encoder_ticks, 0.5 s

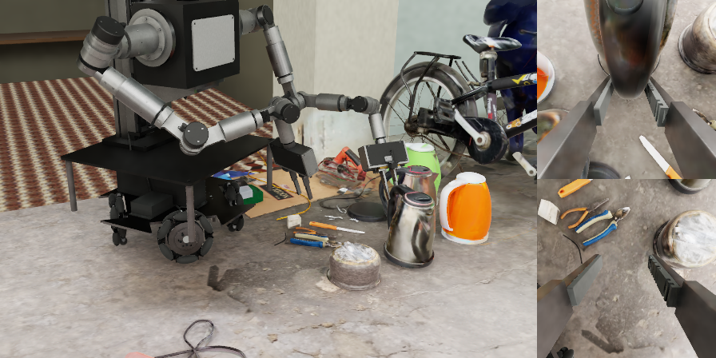R joints 142 -106 -140 -59 35 85 -13, 441 72 235, 15 31 -94, 91 -41 1, 46. L joints -108 -85 103 -78 -23 68 28, 644 326 180, 40 -31 -86, -60 -80 1, 30. Torso joints 78. Base. Camera 1188 -1514 919, -45 82 -34, 88 48 0
3668,841,453,1377,2445,3010,1905,46,818,1082,3217,1163,1788,2816,2367,30,78,0,0,2048

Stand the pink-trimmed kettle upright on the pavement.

3668,841,453,1377,2445,3010,1905,46,852,1095,3205,1159,1775,2789,2396,0,78,0,0,2048
